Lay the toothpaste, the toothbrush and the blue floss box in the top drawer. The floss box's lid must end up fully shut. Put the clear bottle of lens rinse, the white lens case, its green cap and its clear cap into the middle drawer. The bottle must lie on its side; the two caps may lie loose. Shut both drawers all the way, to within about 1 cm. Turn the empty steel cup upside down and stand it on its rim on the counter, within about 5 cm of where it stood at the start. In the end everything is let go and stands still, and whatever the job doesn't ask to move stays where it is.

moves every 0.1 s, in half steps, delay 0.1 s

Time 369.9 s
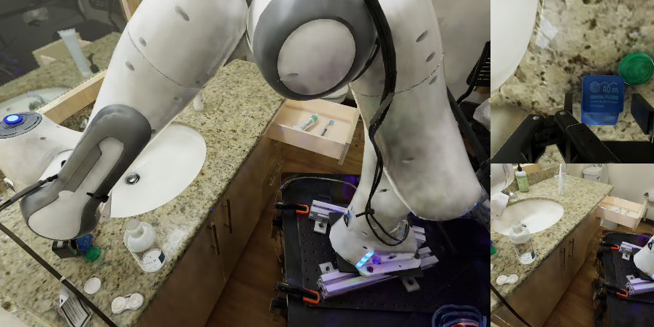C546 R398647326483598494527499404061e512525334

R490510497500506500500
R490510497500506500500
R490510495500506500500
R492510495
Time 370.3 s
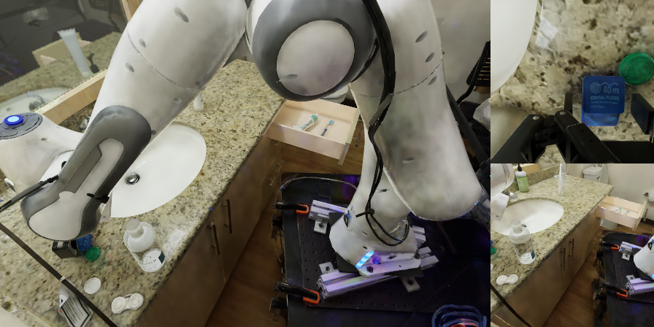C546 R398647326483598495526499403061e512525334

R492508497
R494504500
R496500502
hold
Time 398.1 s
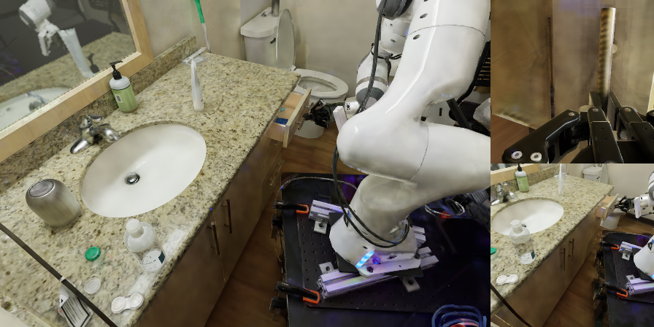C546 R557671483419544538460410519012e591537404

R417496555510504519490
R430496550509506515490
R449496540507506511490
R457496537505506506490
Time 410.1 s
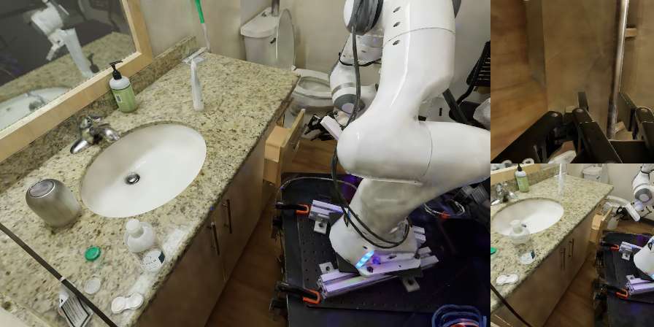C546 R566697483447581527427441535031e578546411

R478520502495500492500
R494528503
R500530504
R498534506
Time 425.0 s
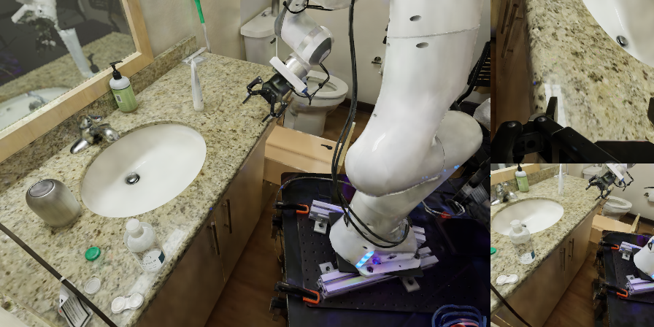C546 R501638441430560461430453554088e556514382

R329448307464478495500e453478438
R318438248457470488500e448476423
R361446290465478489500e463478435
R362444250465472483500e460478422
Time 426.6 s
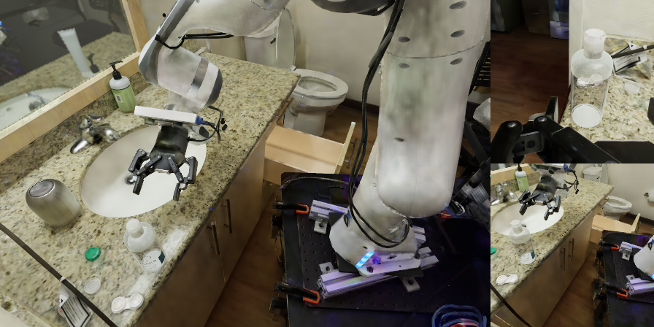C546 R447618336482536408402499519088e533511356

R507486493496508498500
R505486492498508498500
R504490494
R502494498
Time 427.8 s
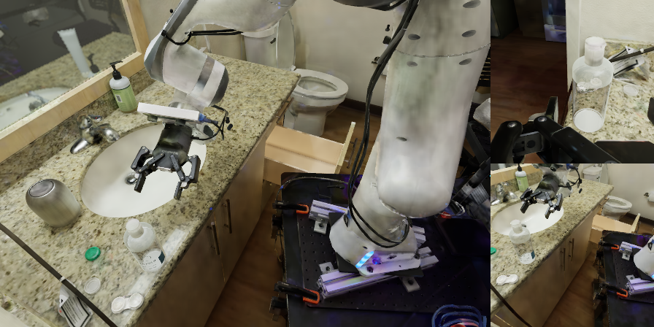C546 R449616336478535409403500523088e536509355

R496504498
R496504498
R496504500
R498502500
R498502502
R498502502
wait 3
R496500502
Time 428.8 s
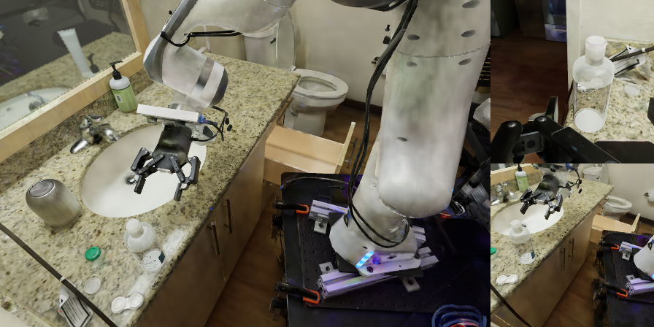C546 R448616335479535409403500523088e536509355

hold
hold
hold
hold
hold
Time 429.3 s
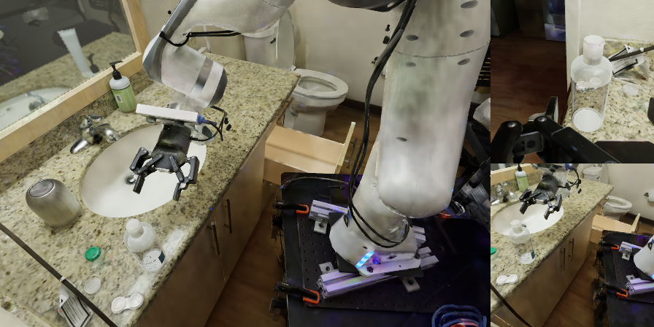C546 R448616336479535409403500523088e536509355

hold
R499506486
R496514472
R492528451
R489542435
R490550427
R496550429
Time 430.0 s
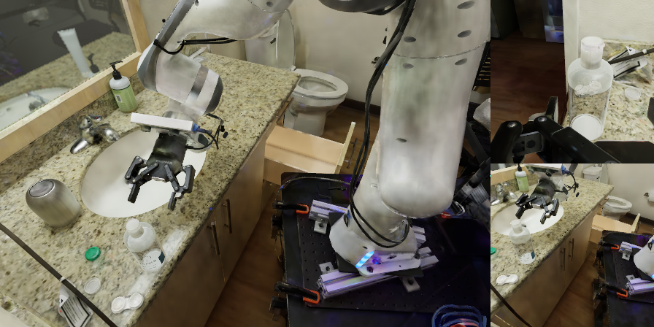C546 R445619329479534408403501523088e533510354

R500538448
R503532460
R503526468
R504520476
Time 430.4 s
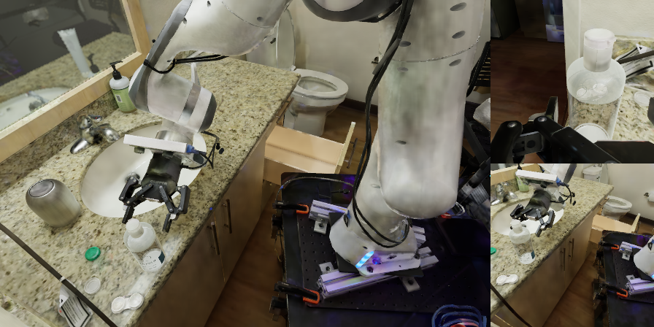C546 R444625321480534408402502522088e530512352

R506518476
R506518476
R508516479
R508516481
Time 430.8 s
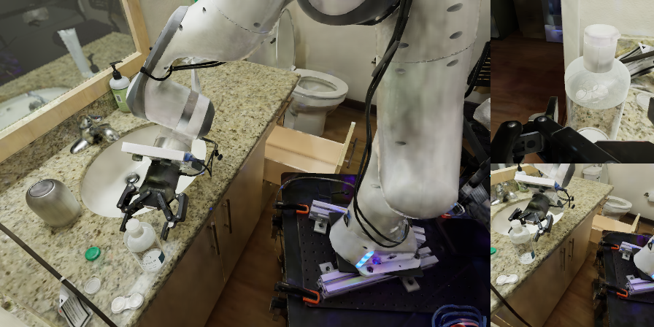C546 R443627317480534408403502522088e528513352

R508516481
R507514485
R509512487
R509512487
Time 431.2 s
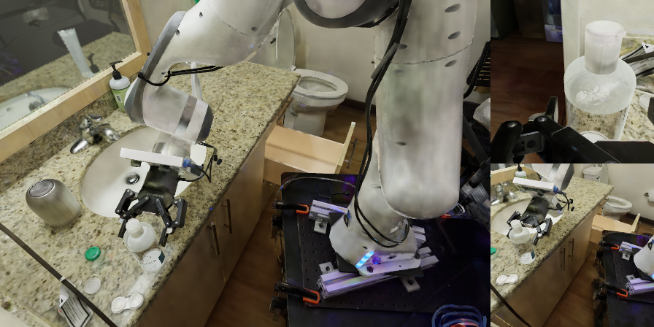C546 R442629315480534408403502522088e527514351

R509510491
R509508493
R510506495
R510506497
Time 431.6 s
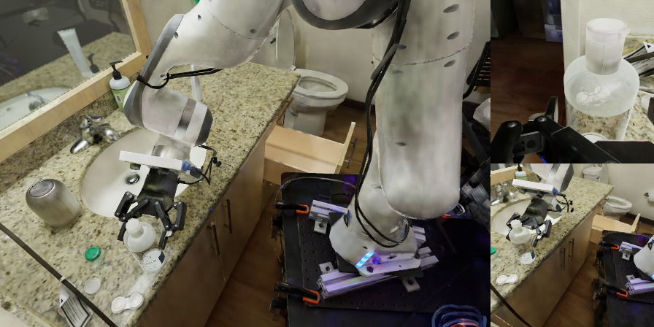C546 R442629314480534408403502522088e527514351

R510506497
R510504497
R508500497
R506496499
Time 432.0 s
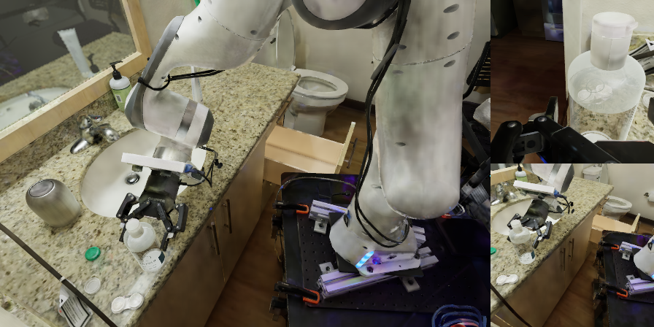C546 R443631313479534408403501522088e527514351

R502494500
R502492500
R502492500
R502494500
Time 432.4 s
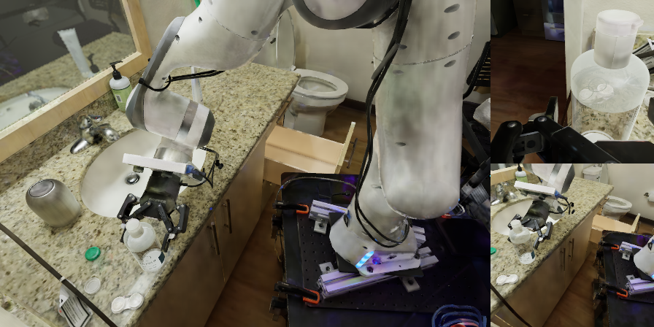C546 R443631313479535409403500522088e527514351

R502496500
hold
hold
hold
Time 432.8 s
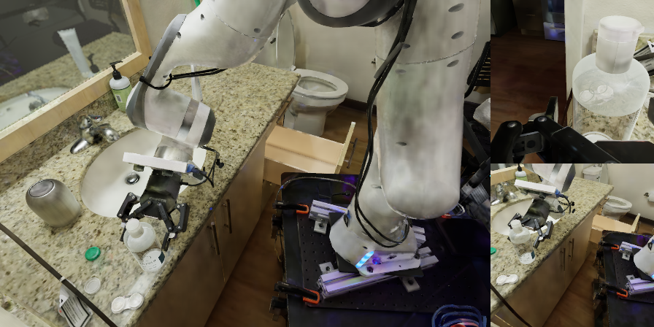C546 R444630313479535409403500523088e528513351

hold
hold
R498502502500500500460
R498502502500500500460
R498500502500500500460
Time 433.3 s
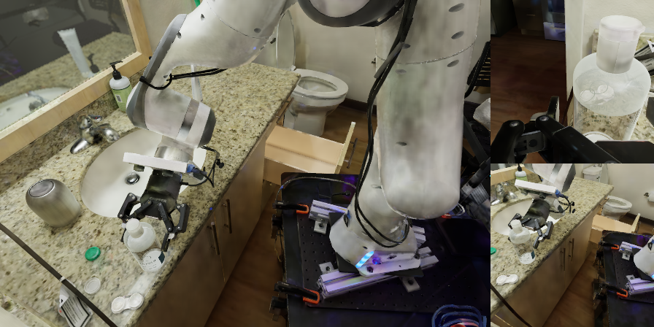C546 R444630313479535409403500523086e528513351

R498500500500500500460
R498500500500500500460
R498500500500500500460
R498500500500500500460
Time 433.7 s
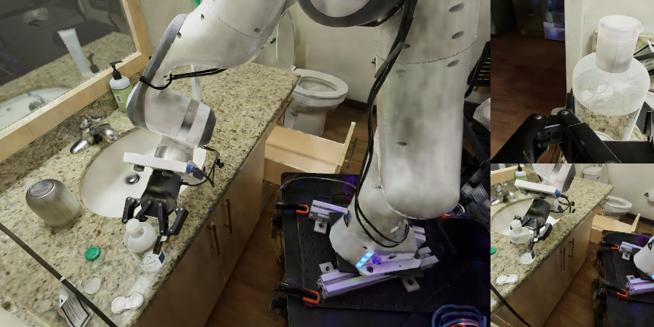C546 R444630313479535409403500523058e528513351

R498500500500500500460
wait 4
R498486500
R500472502
R504450504
R507430507
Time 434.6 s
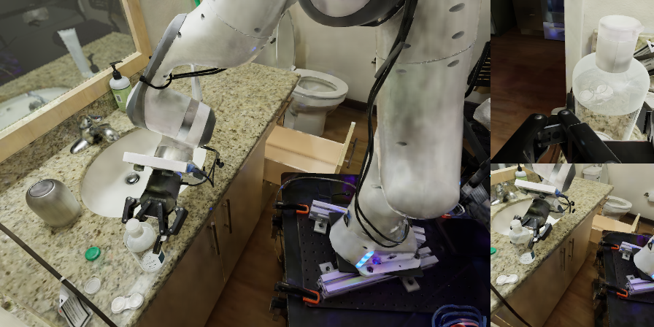C546 R444630313479535409403500523058e528513351

R523408518
R540394527
R544412526
R543438520496496496490
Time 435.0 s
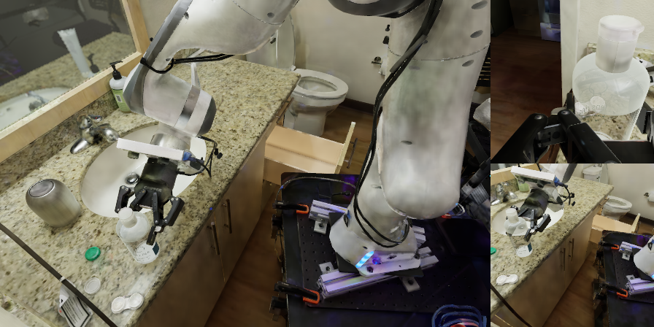C546 R443620315477536409403498524058e534509349

R535462511496496496490
R530480504497496494490
R526486502497494494490
R524486504496494496490
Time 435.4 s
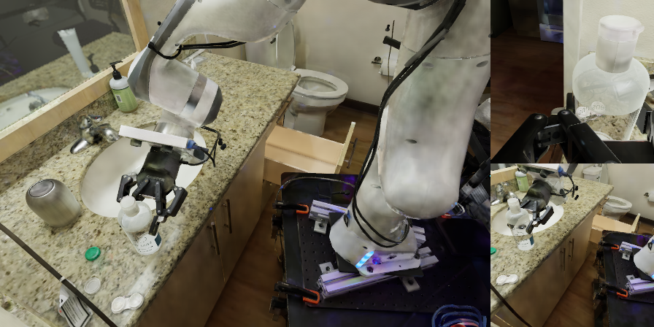C546 R445616316477536410403498524058e539507348

R518486505496496496490
R511488507
R506490504
R502494500
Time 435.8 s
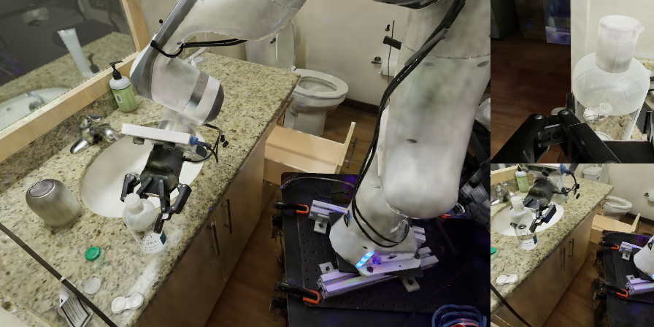C546 R447614317479535409403500522058e540506348

hold
hold
hold
R500504498
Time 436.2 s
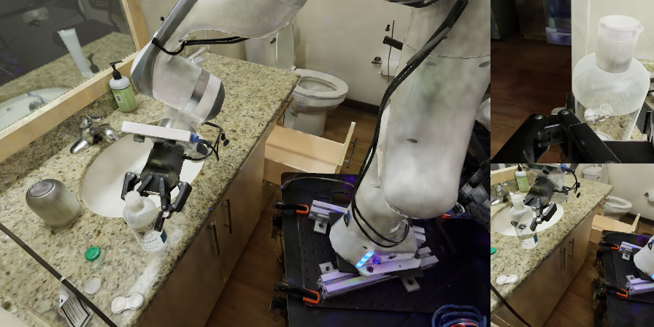C546 R448613317479535409403500522058e540506349

R498504506502500502490e498502502
R492504527503502508490e495504508
R483506563507504517490e493506517
R475510610512506527490e492510529
R471512658517508536490e488514545
R471518700522508544490e483520557
R479524735528508548490e480526571
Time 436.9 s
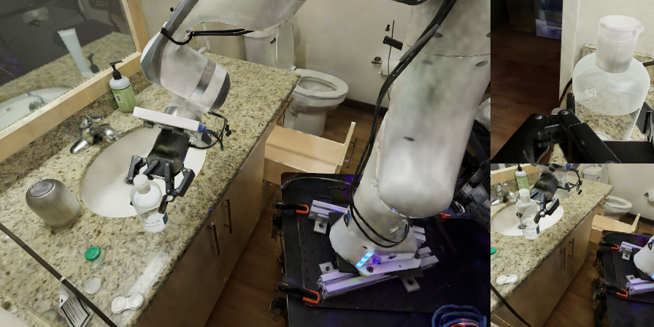C546 R446614332472537412404489526058e541506352

R493534760532508553490e479532583
R515540782538506553490e480538595
R513536704527502538490e480534575
R535538714531500539490e485536581
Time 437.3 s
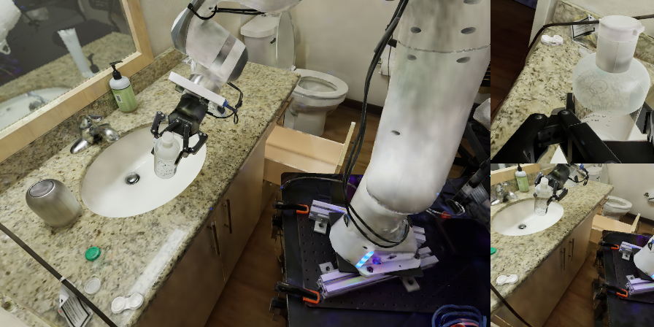C546 R448616370456544421412463529058e543508361

R561542732539498539490e495540586
R600548773551498544490e508544599
R581538713537498533490e505538583
R612540722540498531490e517542588
